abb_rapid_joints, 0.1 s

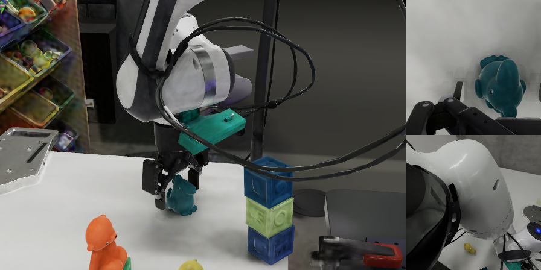R joints -29 53 -10 -106 20 158 -20, 456 -395 20, -1 -1 -100, 55 84 -1, 88. Camera 295 493 569, 12 -90 -42, -99 -13 0
MoveAbsJ [-29.3,53.2,-9.9,-106.0,19.7,157.5,-19.6], vmax, fine, tool0;
g_MoveTo 87.8;

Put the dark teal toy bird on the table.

MoveAbsJ [-28.7,47.8,-10.8,-109.4,19.1,155.6,-19.9], vmax, fine, tool0;
